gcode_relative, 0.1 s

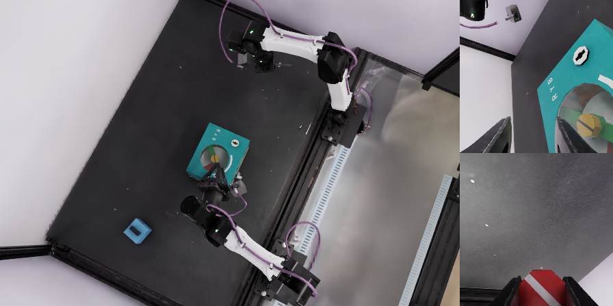R 321 -341 124, -22 -27 -94, 44 -88 15, 23. L 309 100 209, 24 -92 -30, -49 15 -86, 27. Camera 192 275 1369, 9 -20 -98, -90 -43 0

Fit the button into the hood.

T1 G91 G1 X-0.6 Y8.2 Z3.8 A-0.4 B-2.2 C0.5 S0.0
T2 G91 G1 X0.0 Y0.0 Z0.0 A0.0 B0.0 C0.0 S26.3
